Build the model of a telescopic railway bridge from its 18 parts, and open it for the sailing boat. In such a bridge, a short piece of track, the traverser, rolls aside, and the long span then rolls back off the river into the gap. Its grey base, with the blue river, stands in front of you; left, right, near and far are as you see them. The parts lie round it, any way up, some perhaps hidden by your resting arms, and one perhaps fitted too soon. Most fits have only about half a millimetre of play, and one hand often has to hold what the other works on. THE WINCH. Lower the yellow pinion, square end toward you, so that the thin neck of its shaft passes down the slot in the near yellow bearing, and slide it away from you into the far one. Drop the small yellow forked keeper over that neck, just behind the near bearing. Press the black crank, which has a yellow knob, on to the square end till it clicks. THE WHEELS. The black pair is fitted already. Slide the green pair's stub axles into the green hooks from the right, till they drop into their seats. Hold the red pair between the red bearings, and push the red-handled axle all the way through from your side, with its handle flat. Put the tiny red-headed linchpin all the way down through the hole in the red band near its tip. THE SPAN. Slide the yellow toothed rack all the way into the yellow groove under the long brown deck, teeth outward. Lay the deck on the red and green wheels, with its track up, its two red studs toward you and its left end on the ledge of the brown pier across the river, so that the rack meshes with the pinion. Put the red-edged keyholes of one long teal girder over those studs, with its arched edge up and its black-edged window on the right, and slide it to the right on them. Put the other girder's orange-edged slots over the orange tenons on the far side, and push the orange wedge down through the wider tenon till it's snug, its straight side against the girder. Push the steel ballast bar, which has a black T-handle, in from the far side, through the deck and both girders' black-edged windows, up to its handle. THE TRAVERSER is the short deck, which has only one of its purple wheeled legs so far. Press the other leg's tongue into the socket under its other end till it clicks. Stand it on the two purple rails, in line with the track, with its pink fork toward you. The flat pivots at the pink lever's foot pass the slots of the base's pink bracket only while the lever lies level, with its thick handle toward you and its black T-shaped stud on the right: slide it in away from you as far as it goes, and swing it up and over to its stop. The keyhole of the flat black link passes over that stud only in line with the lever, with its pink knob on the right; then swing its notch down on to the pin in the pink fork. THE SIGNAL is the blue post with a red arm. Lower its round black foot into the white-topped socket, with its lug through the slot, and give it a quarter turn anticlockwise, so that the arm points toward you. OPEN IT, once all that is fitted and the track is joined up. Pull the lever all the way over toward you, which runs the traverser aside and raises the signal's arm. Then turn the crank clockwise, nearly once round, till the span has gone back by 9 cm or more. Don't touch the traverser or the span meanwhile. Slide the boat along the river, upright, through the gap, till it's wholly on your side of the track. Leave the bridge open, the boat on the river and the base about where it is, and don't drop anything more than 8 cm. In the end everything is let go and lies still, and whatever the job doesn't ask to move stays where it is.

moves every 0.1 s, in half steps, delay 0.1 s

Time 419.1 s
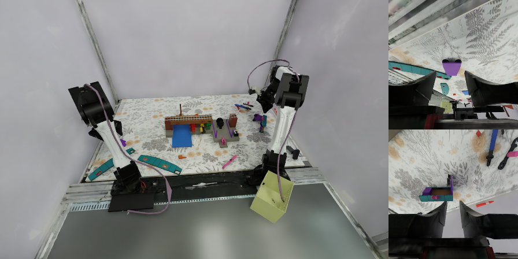C543 R611657461474596510534499594033 L392670410497600500530501595080

R502492494
R503494497
R503494500
R503496500
